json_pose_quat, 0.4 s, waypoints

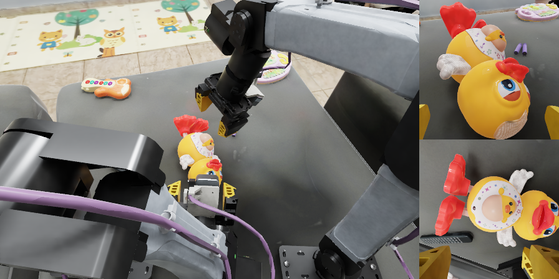R 267 17 161, -2 32 -95, -78 -60 -19, 62. L 141 37 74, 97 1 -26, 0 -100 -2, 92. Camera -70 26 551, 58 0 -81, 3 -100 2
{"right": {"position": [0.267, 0.017, 0.161], "rotation": [0.143, -0.890, 0.426, 0.081], "gripper": 0.062}, "left": {"position": [0.141, 0.037, 0.074], "rotation": [0.009, -0.794, 0.006, -0.608], "gripper": 0.092}}

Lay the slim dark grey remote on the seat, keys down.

{"right": {"position": [0.261, 0.003, 0.172], "rotation": [0.135, -0.899, 0.410, 0.070], "gripper": 0.063}, "left": {"position": [0.150, 0.088, 0.107], "rotation": [0.102, -0.824, -0.029, -0.557], "gripper": 0.084}}
